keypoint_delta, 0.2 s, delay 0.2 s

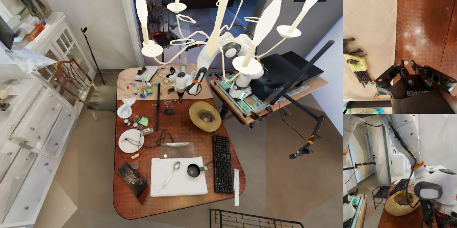R 92 1158 922, 2 100 0, 9 0 -100, 31. Camera 1195, 0 84 55, 100 0 0

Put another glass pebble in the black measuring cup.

R495522500496499496495499505
